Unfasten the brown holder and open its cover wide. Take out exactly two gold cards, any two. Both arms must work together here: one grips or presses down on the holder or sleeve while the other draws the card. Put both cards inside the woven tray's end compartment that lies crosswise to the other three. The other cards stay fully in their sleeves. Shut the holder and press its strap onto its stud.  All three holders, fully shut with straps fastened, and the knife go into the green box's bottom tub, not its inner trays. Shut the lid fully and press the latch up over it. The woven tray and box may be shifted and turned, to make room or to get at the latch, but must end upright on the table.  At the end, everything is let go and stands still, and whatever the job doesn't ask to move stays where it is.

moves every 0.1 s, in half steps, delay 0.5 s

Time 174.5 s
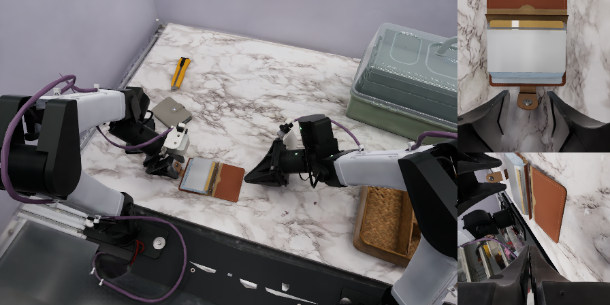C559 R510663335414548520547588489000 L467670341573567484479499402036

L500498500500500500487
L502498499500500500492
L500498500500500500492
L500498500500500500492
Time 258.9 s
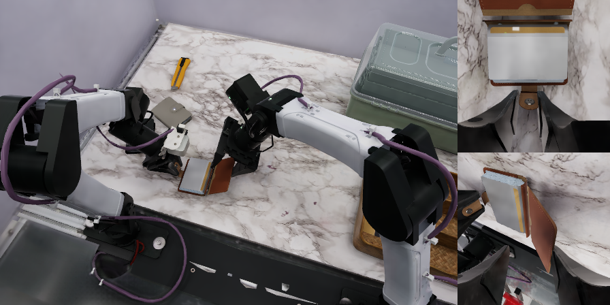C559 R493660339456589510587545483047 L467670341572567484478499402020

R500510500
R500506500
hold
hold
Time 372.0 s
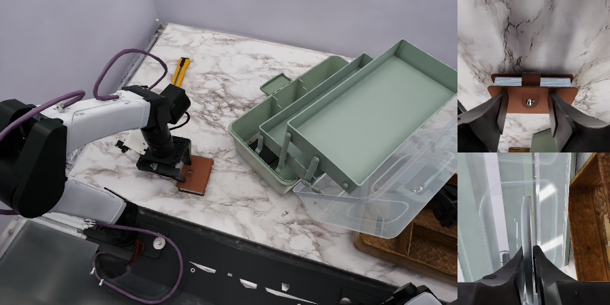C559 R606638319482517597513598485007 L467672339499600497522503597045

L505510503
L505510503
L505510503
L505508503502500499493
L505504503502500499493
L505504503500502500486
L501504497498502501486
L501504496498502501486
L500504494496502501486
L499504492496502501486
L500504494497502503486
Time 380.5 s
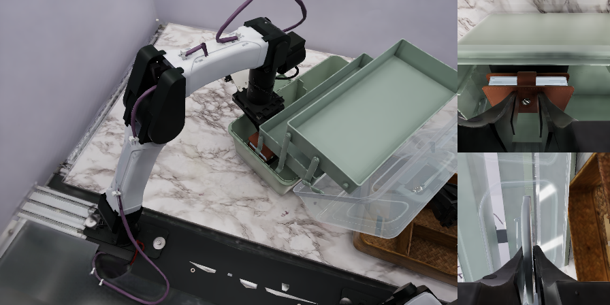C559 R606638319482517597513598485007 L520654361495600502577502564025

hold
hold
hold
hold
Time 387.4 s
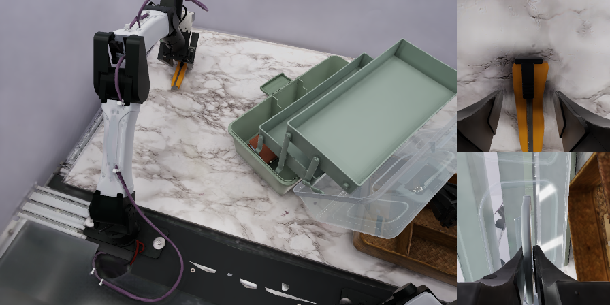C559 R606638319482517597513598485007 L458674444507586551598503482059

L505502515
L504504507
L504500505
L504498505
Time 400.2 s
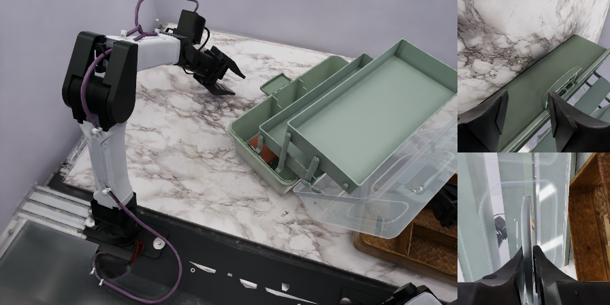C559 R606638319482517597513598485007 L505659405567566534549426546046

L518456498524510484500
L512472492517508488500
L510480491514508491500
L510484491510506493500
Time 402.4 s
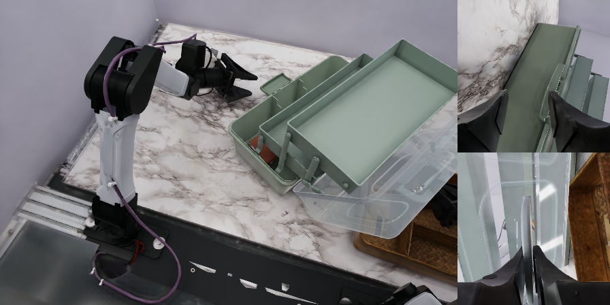C559 R606638319482517597513598485007 L514662408585536539528407525046

R498454507494500496494 L500502500498502501493
R492432515494500494494 L500500500500502500486
R488416523492500494494 L500498500500502500486
R482416529492500494494 L501496502501500497486
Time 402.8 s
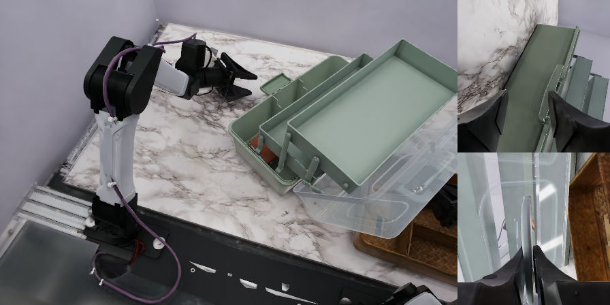C559 R606638319482517597513598485007 L514662408584536540528407525046

R479418532492500494494 L501496502499500498486
R474424536492502494494 L501496502501500497486
R469426540494502494494 L501496502501500497486
R464432543494502494494 L501496502501500497490
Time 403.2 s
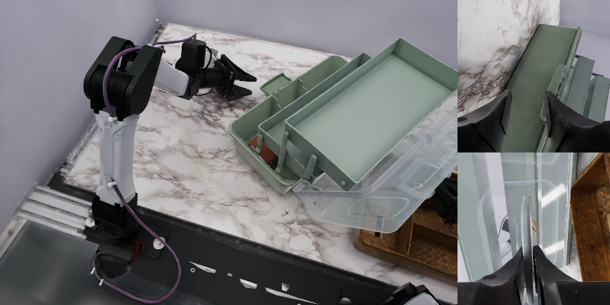C559 R605634320482521596515597482007 L513663408584537539529408526034

R462436546494502494494 L501496502501500497492
R459444549492502494494 L501496502501500497494
R457450550491502492494
R456460552491502492494
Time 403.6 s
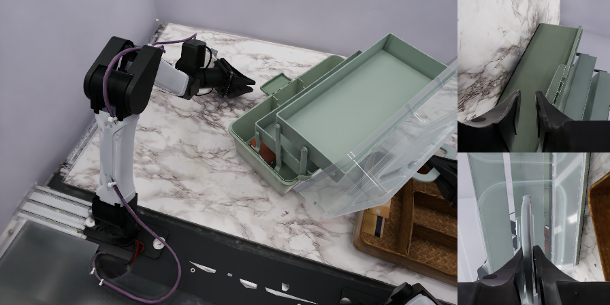C559 R601622325483527595520595477007 L513663408584538539529408526012

R455466555491502492494
R453476555491500492494
R453482557489500493494
R453490557489500493494 L501504497
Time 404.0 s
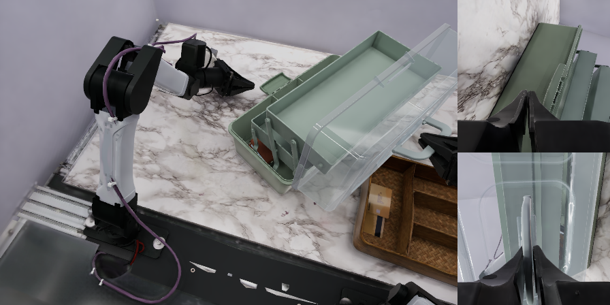C559 R595614333485531594524593473007 L513662408584537540529408525000

R451498558489500491494 L501504497
R451506558489502491494 L501504497
R451512558486502490494
R453520555486502490494
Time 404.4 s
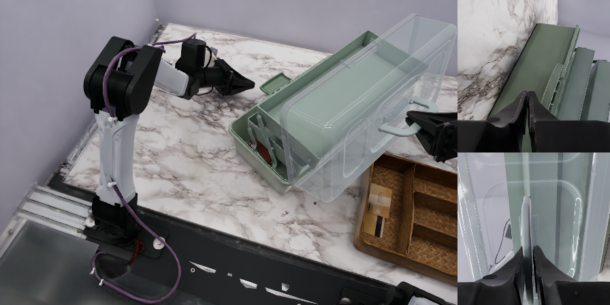C559 R588608341486535593527592470007 L514662408584536540528407525000

R452526553486500490494
R458530547486500490494
R461534542486500490494
R467536536488500489494
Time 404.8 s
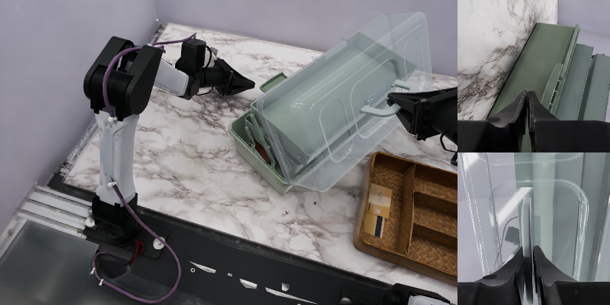C559 R580606350487538591530590467007 L514662408584536540528407525000

R472536530489500491494
R476538524489500491494
R478538522489500491494
R480540521488500489494
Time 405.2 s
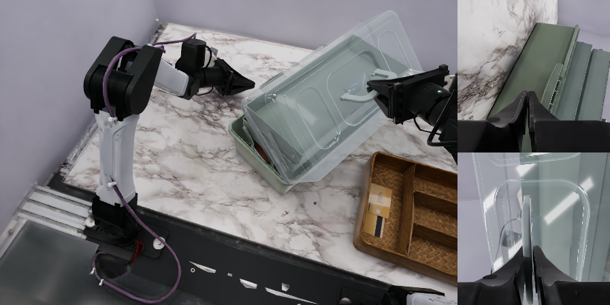C559 R572607359488542590533587464007 L514662408584536540528407525000

R480542521486500490494
R479544519486500490494
R481546519486500490494
R482548516486500490494
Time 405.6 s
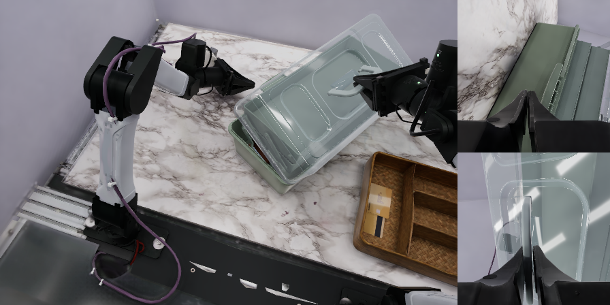C559 R568610364489544589534586462007 L514662408584536540528407525000

R482550516486500490494
R483550514486500490494
R487548511488500489494
R490546507488500489494
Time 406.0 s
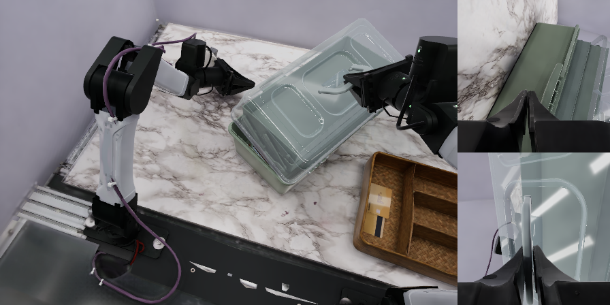C559 R565613368489546588536584460007 L514662408584536540528407525000

R494540502489500491494
R496538499488500489494
R496540499488500489494
R494542502486500490494
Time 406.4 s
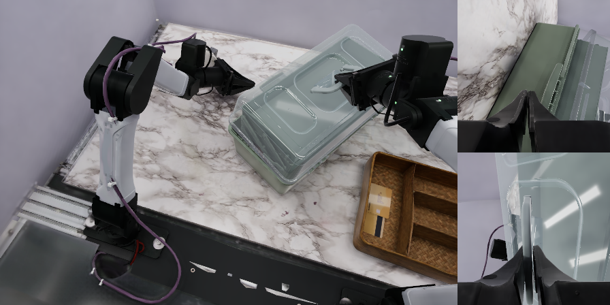C559 R562616371490548587537583459007 L514662408584536540528407525000

R494544502486500490494
R496540499488500489494
R499534496489500491494
R500532494489500491494
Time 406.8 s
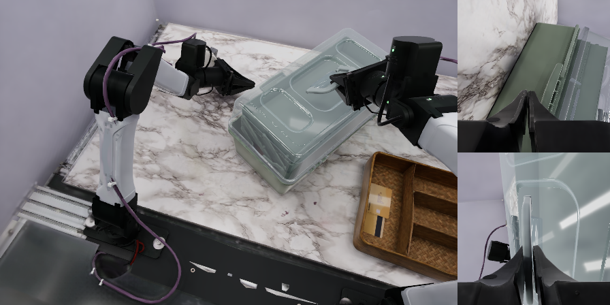C559 R560618373490548587537583458007 L514662408584536540528407525000

R502532493489500491494
R502532493489500491494
R502532493489500491494
R502532493489500491494
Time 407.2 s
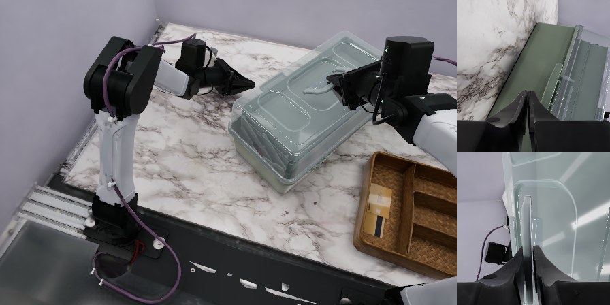C559 R559619374491549587538582457007 L514662408584536540528407525000

R502532493489500491494
R502530493489498493494
R502530493491498492494
R502530493492498494494
R502530493492498494494
R502530493492498494494 L508502491
R502530493492498494494 L517504480
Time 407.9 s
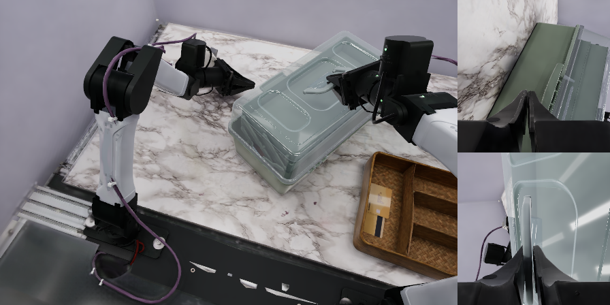C559 R559619374492550586539581457007 L514662408584536540528407525000

R502530493492498494494 L524504471
R502530493492498494494 L532498469
R502530493492498494494 L534488474
R502530493492498494494 L531480479508496498500
R502530493492498494494 L521458493508494498500
R502530493492498494494 L513440502510494497500
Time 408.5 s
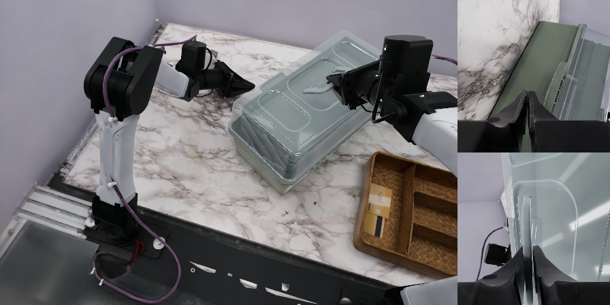C559 R559619374492550586539581457007 L514664406584537538528408527000

R502530493492498494494 L506420511511494496500
R502530493492498494494 L504408511512494498500
R502530493492498494494 L505408509510496499500
R502530493492498494494 L506414506506496500500
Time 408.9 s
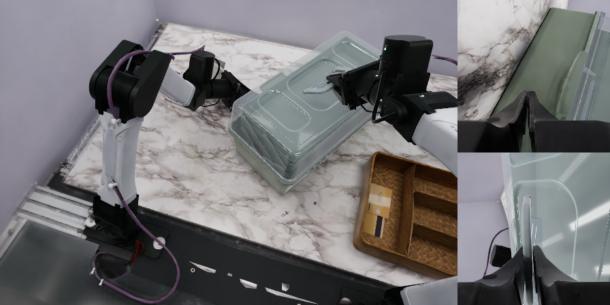C559 R559619374492550586539581457007 L519668399585540535530409529000

R502530493492498494494 L511418503506496500500
R502530493492498494494 L519416500508496498500
R502530493492498494494 L524416496510496497500
R502530493492498494494 L526418496511496496500
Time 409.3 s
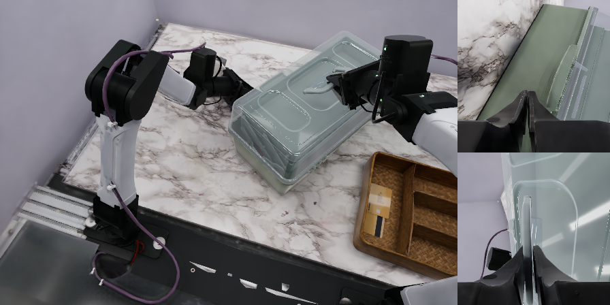C559 R559619374492550586539581457007 L520661399585538537529408527000

R502530493492498494494 L523424499513498496500
R502530493492498494494 L523430499513498494500
R502530493492498494494 L522434497513498494500
R502530493492498494494 L522436497513498494500
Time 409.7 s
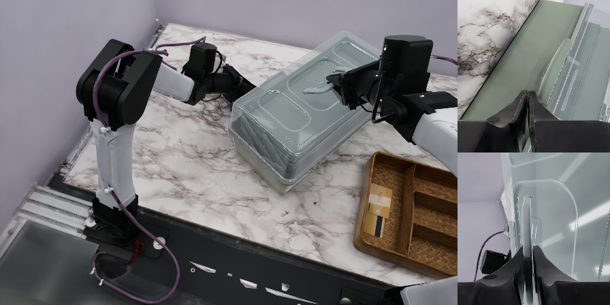C559 R559619374492550586539581457007 L520658397584541536531410530000

R502530493492498494494 L525436492513500494500
R502530493492498494494 L525438488512500492500
R502530493492498494494 L524442488512500492500
R502530493492498494494 L520446489510502493500
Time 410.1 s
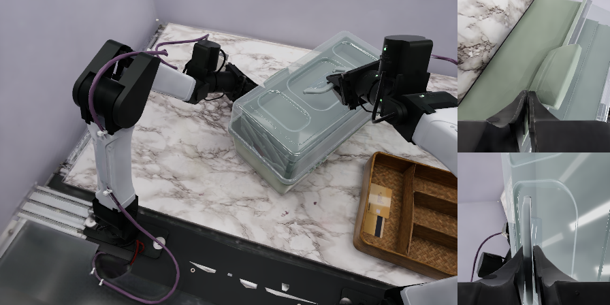C559 R559619374492550586539581457007 L522656395583542537532410530000

R502530493492498494494 L516448491510502493500
R502530493492498494494 L514452491510502493500
R502530493492498494494 L514452491510502493500
R502530493492498494494 L514452491510502493500
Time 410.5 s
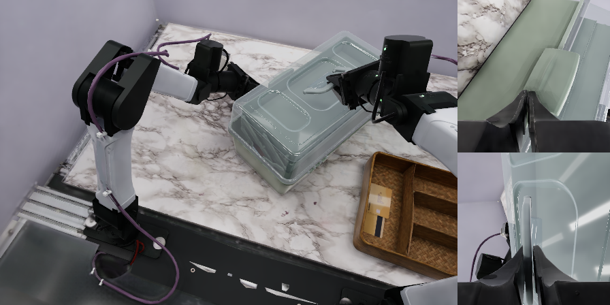C559 R559619374492550586539581457007 L523655395583541538531410530000

R502530493492498494494 L514454491510504493500
R502530493492498494494 L514462491508504493500
R502530493492498494494 L511478490505506496500
R502530493492498494494 L510492491501506497500
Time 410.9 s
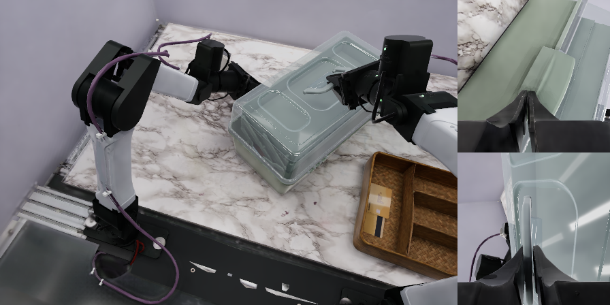C559 R559619374492550586539581457007 L524654395582541539531410530000

R502530493492498494494 L509498489499508498500
R502530493492498494494 L509498489499508498500
R500530494492498494524 L497496503499506498540
R502530493492498494524 L485494518499506498540
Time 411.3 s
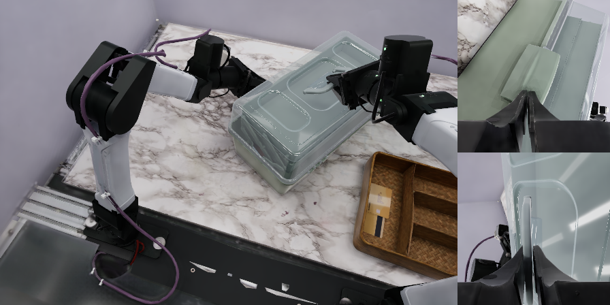C559 R559619374492550586539581457007 L524649395583538542529408526000

R500528494492498496521 L464490533497506499533
R498514492 L443496546495504504500
R498516492496496499500 L422488551492500509500
R498516492496496499500 L405484556490494514500
R498516492496496499500 L405490550490490516500
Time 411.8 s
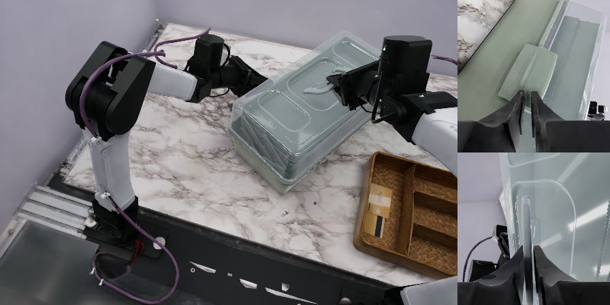C559 R560621374494552585540580454027 L525647396584535542527407524037

R501506477 L402480540489490518500
R504494459 L400474535492490520500
R504488453 L405476533492490520500
R506476433 L423490529493488517500
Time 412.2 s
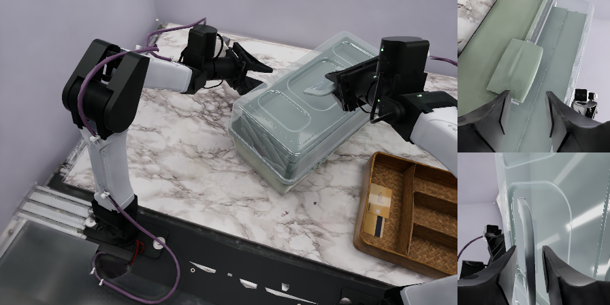C559 R560621374494552585540580455028 L519643398587534535527407524039

R507462424 L446510522492490513500
R506452422503496503500 L461524517491490511500
R504442429508496506500 L467524521493490511500
R502440442511496507500 L468520525495488510500
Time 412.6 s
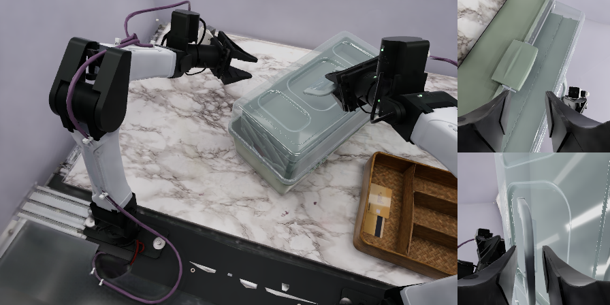C559 R560621372494553585541579454029 L509636402586538535530408526039

R498450463511496507500 L468520525497488509500
R496450474513496506500 L471518526497488509500
R495446478515496508500 L476516524499490509500
R496440480518496509500 L485514519498492507500
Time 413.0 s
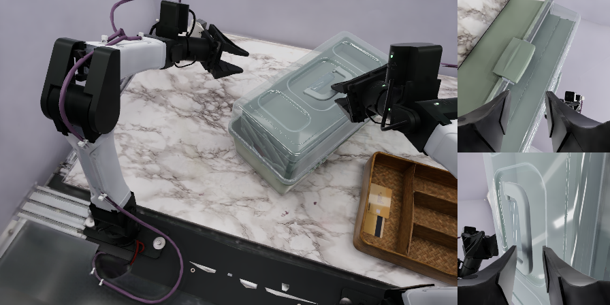C559 R562619362495557582542576450029 L506635401585540534532409528039

R496432480522496510500 L495514510499496504500
R494432483522496510500 L499516504
R493436483522496510500 L501516502
R493438485520496508500 L502514499
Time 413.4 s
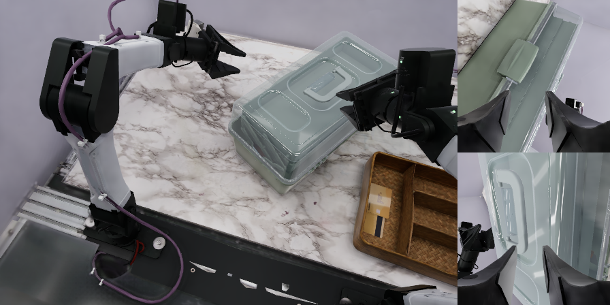C559 R562619357496561579543573447029 L503635403583543536533410529039

R494440489520496508500 L502510499
R494444494520496508500 L501504497
R493442498522496510500
R492440501522496510500
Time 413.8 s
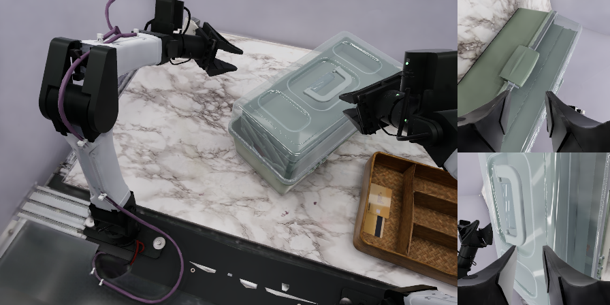C559 R563617354496560580543573447029 L502636404582544538535411529039

R492440502524496509500
R490440503524496509500
R489444504522496510500
R490458507518496509500
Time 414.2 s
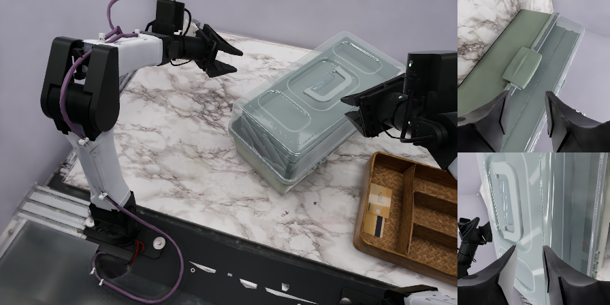C559 R563617352496561579543572446029 L502637405581545537535411530039

R490476509511496507500
R493492511506498504500
R496500508
R499504504
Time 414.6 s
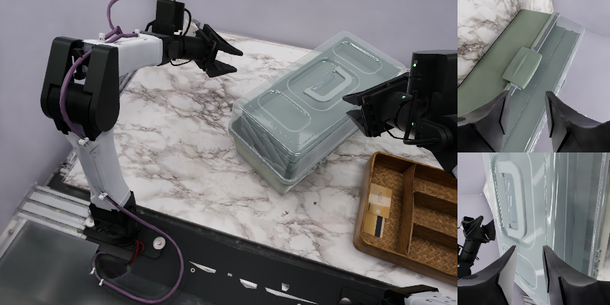C559 R563613351495558581543575449029 L502637405581545537535411530039

R501508502
R501508502
R501508502
R501506502
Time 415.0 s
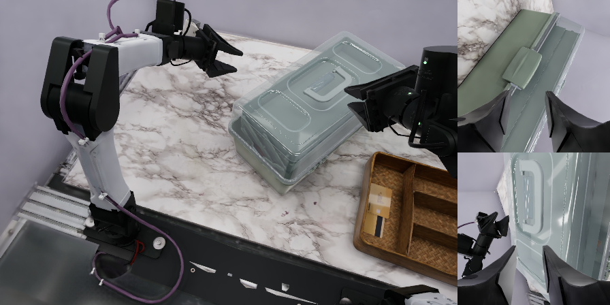C559 R562608352492552585542579456029 L502637405581545537535411530039

R501506502
R500506500
hold
hold
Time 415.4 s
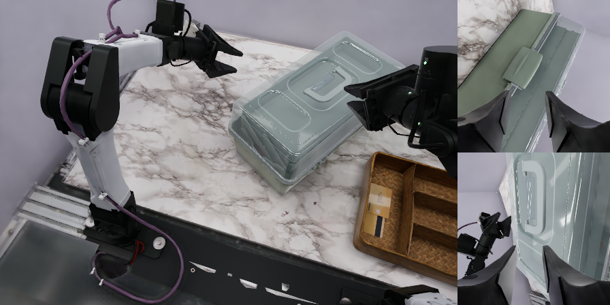C559 R562608352492552585541580456029 L502637404581545537535411530039

hold
hold
hold
hold
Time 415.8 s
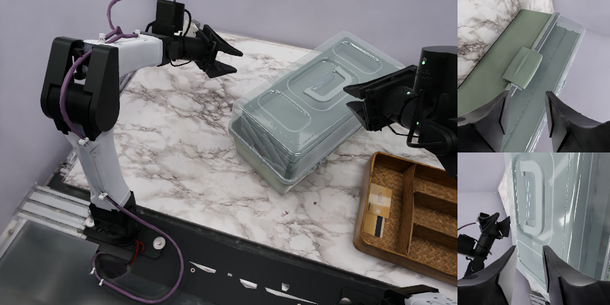C559 R562609353492552585541579455029 L502637404581545537535411530039

hold
hold
hold
hold
